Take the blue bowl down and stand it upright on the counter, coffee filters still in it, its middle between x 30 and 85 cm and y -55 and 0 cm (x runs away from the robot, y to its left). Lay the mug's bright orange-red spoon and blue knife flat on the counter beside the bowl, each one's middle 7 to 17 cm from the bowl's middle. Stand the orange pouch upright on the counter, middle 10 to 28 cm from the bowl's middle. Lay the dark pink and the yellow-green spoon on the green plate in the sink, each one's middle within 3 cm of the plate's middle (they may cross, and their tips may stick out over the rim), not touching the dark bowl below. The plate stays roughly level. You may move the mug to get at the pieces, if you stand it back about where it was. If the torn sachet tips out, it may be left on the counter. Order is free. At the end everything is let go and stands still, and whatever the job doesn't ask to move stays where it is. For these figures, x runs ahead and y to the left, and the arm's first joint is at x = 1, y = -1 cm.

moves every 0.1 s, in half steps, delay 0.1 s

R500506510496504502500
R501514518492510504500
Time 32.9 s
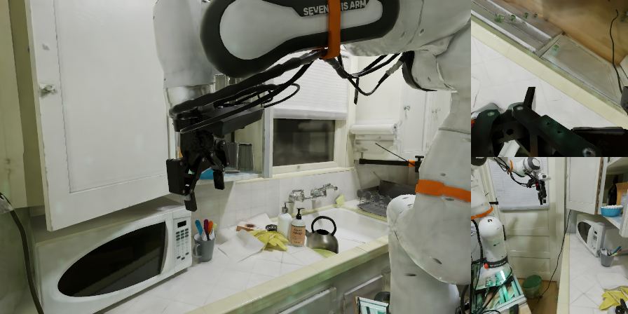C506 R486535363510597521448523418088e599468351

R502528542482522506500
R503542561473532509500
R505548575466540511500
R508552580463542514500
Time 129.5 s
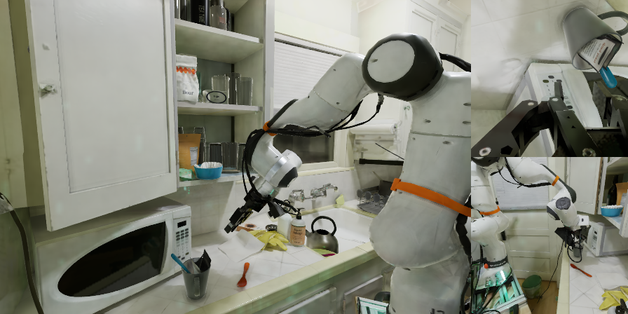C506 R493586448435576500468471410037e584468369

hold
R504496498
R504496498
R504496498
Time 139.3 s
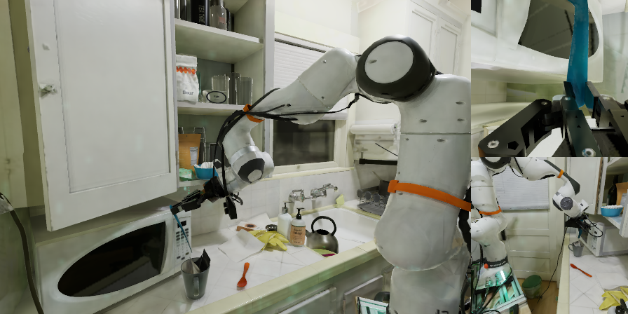C506 R449561430411544489513502401018e579470372

R495500503
R495498503
R495498503
R496498502
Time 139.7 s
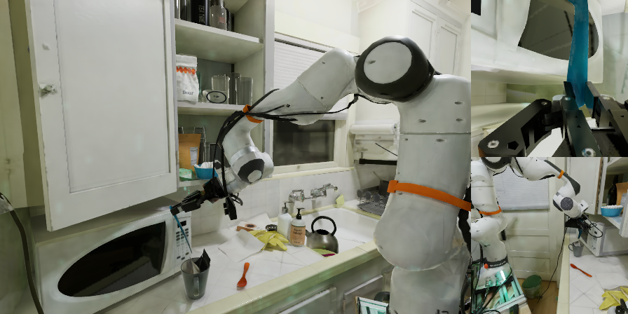C506 R449562430411544489513502401018e578470372

hold
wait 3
R508496506496504502490
R516492515490506503490
R537480531475512506490
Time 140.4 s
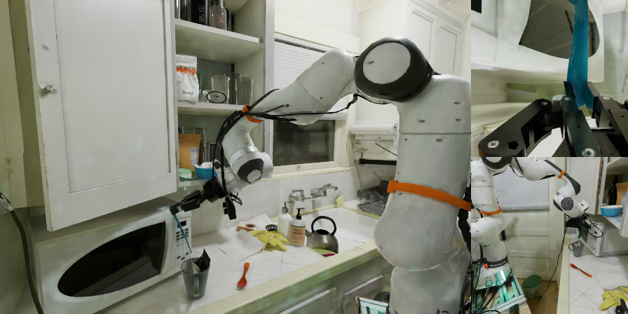C506 R449561431411544489512501401018e578470373

R554468545461518510490
R570466553454522510490
R582470551451524507490
R583486540450526499490
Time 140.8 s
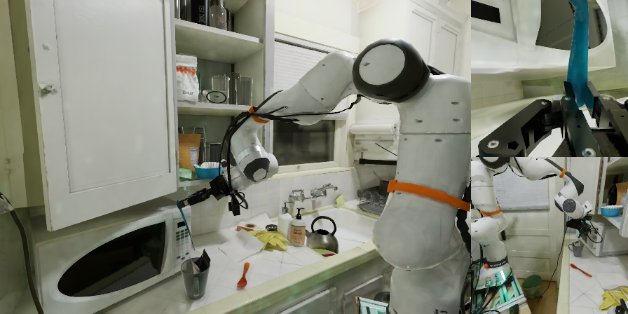C506 R454559439408539490504485401018e580470374

R583502530452524490490
R578520520452522483490
R575530518454522477490
R572542518455522473490
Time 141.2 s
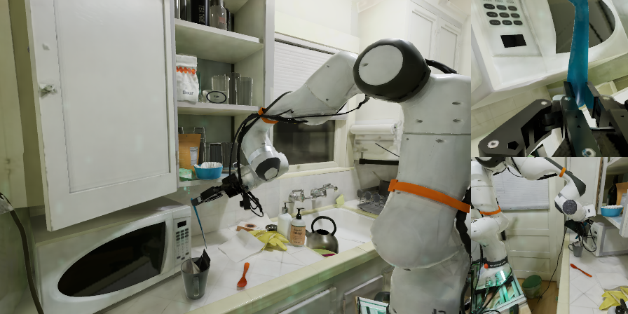C506 R464561447410542493490463408018e582469373

R571550520458522469490
R567560522459522465490
R563566524460522464490
R559572526463524463490
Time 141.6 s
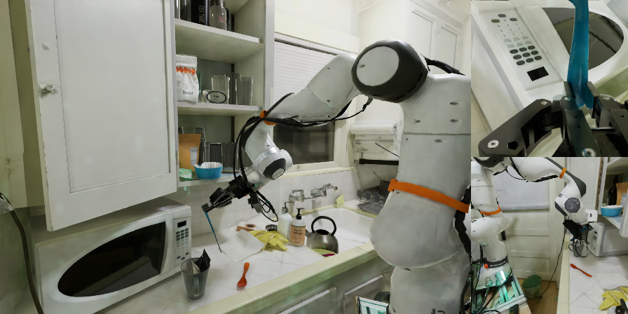C506 R473568450416554490475447419018e582469374

R555574528464526462490
R549574531466530463490
R542574533467532464490
R540572534469534465490
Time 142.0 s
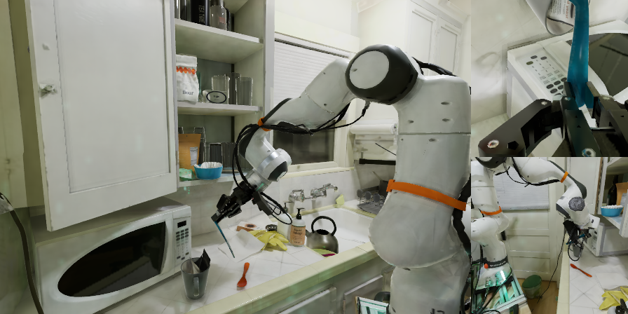C506 R482580453428568489455441432018e581470378

R537572534470536467490
R534572534470538467490
R533572533473540466490
R529570531475540467490
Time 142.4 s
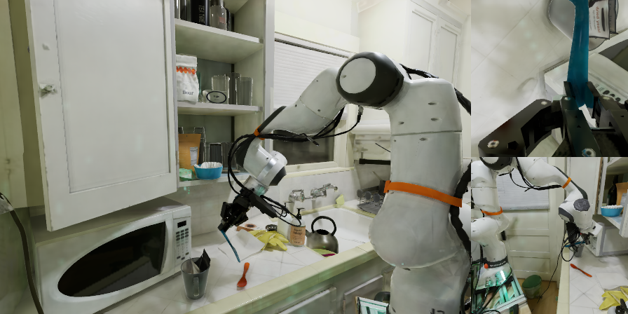C506 R488591457439579489435443450018e579472384

R525570530477542467490
R522570527480544467490
R520570526480544467490
R519570525482546468490
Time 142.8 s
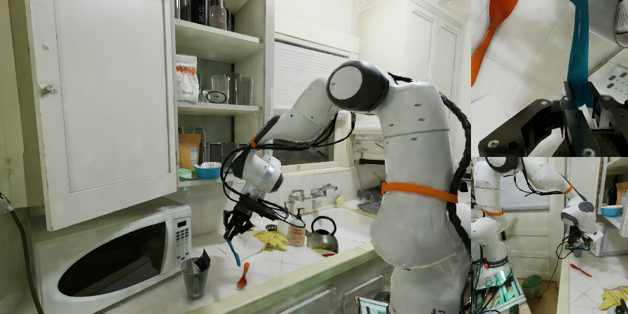C506 R493601462452587491418451470018e576475390

R519568525482546468490
R520570526485546468490
R520570526485546468490
R520574526485546468490
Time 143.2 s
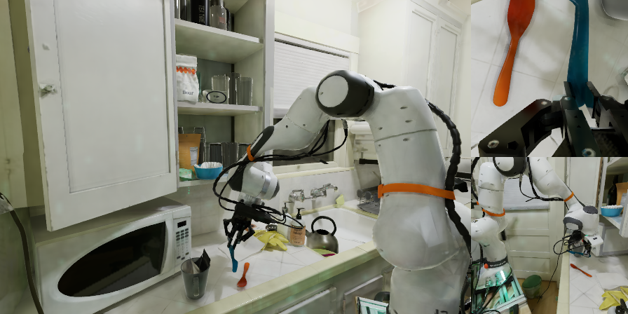C506 R496610464464593491408463490018e573478395

R519574525485542470490
R512560520489534476490
R507554513491522483490
R504544508493514489490
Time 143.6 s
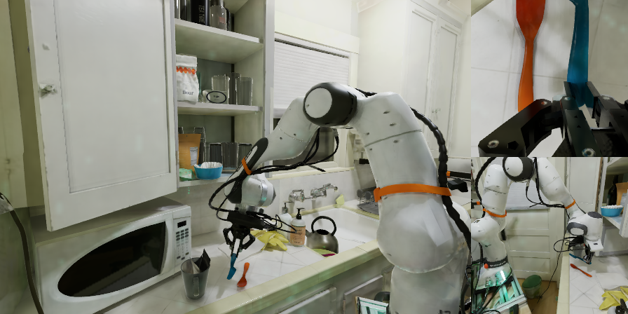C506 R499622468477597491403478512018e567483400

R502538504495510493490
R503532502497508495490
R503526502498506496490
R502518504500506497490
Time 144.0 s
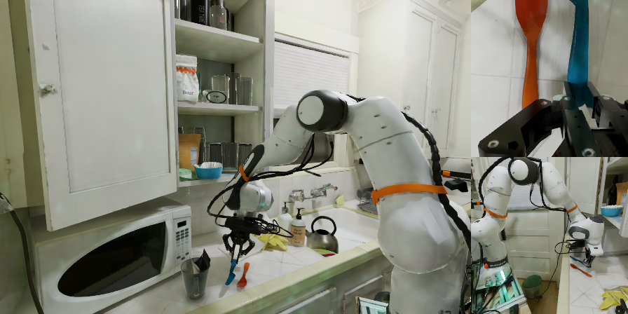C506 R499628468479597490403481515018e564487404

R500516503500506497490
R500516503
R502518501
R502518501
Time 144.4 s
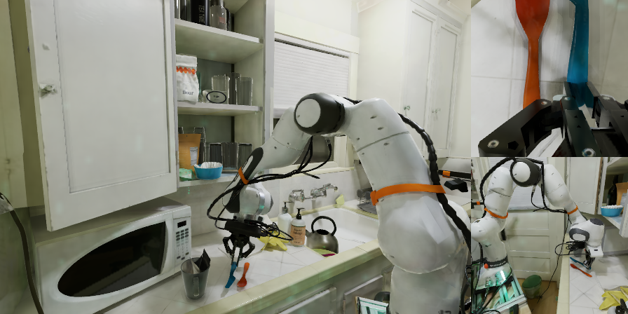C506 R499631468480597490403482516018e563488405

R500512500
R499506502
hold
hold
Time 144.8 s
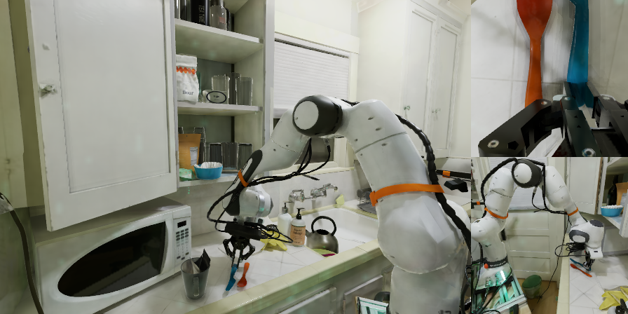C506 R500633469480597490403482516018e562489406

hold
hold
hold
hold
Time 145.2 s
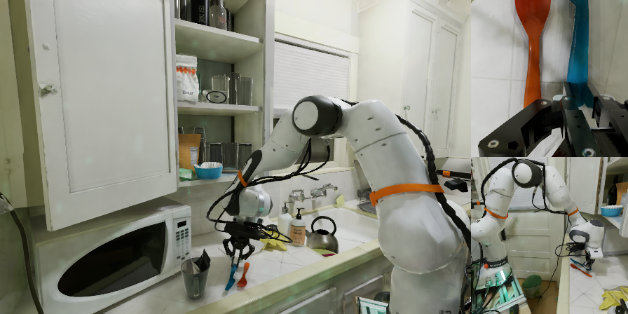C506 R499633469480598490403482517018e562489406

hold
hold
hold
hold
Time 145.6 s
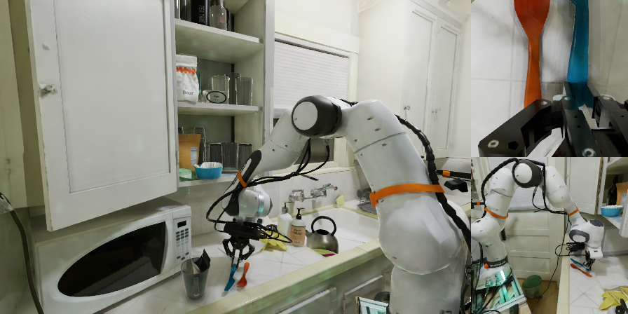C506 R499633469481598490403483518018e561489406

hold
hold
hold
R500500497500498500514
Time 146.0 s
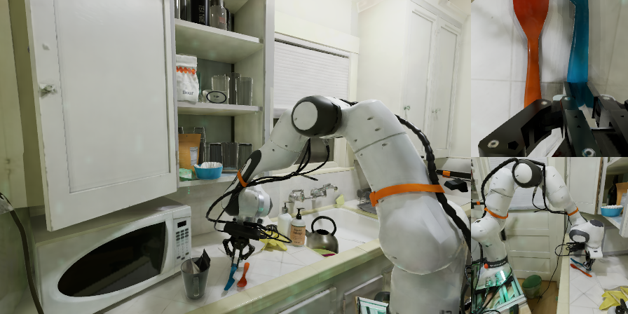C506 R499633469481598490403483519018e561489406

R500500497500498500514
R500500497500498500514
R501500498500498500507
hold
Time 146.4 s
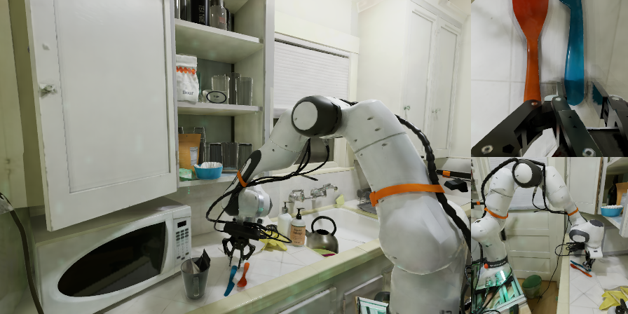C506 R499633469481598490403483518032e561489405

hold
hold
hold
hold
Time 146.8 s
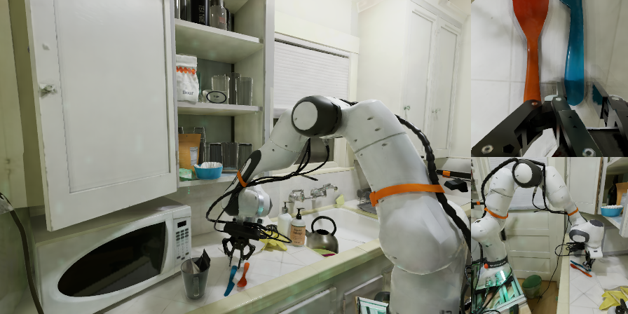C506 R499633469481598490403483518032e561489405

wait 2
R503482500
R504464501
R505420491503498500500
R504382478505496497500
R498360448513494493500
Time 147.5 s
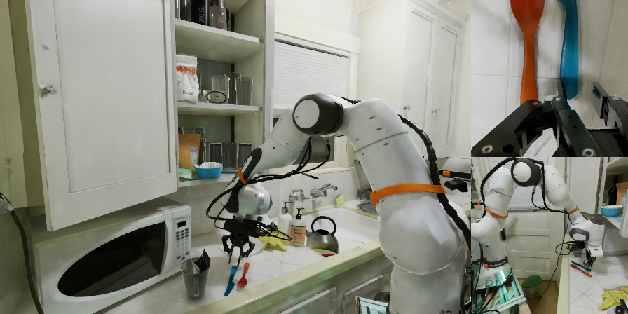C506 R498628470480598491403481517032e563487403

R496354418520492488500
R493362393522490484500
R493372380525490484500
R492390374524492486500
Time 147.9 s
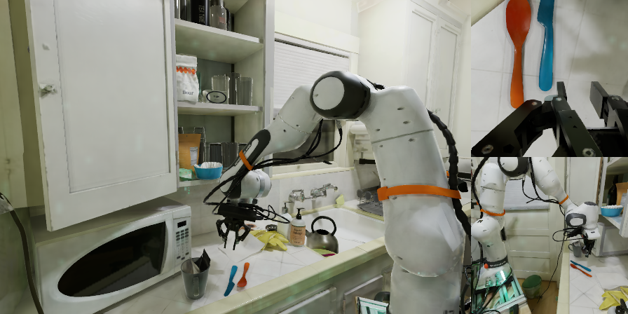C506 R493608462483599500402483509032e569478390

R492404371524496486500
R491430381520498488506
R490452390516500490506
R489468400513502493500
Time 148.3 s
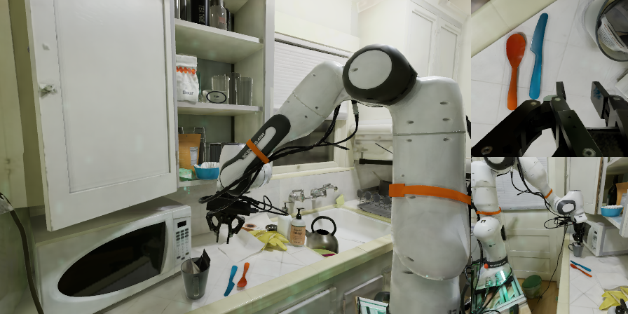C506 R488594444488599511401487503036e576471376

R499482433509502492500
R495492435511502493504
R489498433513500493500
R479502420516500492500
